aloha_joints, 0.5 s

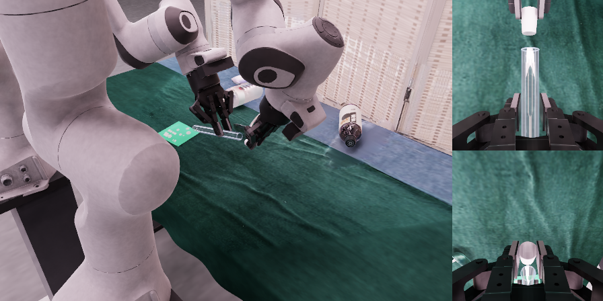R joints 7 -5 -6 -153 44 140 10, 400 -169 144, 0 46 -89, -100 0 0, 17. L joints -31 7 -1 -143 -69 150 75, 400 -52 126, 0 -54 -84, -100 0 0, 19. Camera -159 -675 639, 55 60 -57, 74 -68 0
[-0.544, 0.120, -0.013, -2.499, -1.208, 2.627, 1.312, 0.22, 0.121, -0.091, -0.098, -2.674, 0.770, 2.440, 0.175, 0.20]

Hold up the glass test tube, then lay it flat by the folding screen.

[-0.547, 0.117, -0.010, -2.502, -1.208, 2.626, 1.312, 0.00, 0.133, -0.106, -0.082, -2.681, 0.777, 2.446, 0.200, 0.00]
